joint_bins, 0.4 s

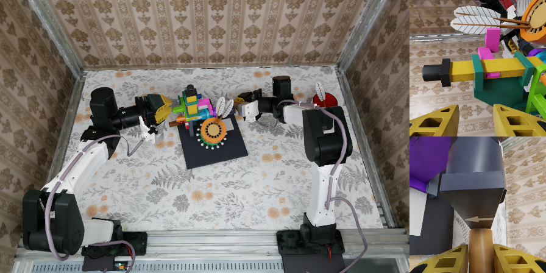R joints 6 123 74 11 -53 -93, 484 -103 89, 36 86 -38, 57 12 81, 18. L joints -10 75 49 11 57 104, 339 123 278, 41 -90 -15, -6 14 -99, 26. Camera -161 0 965, 50 2 -87, 0 -100 -2

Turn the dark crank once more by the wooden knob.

128 127 125 141 123 128 40 128 128 128 128 128 128 72
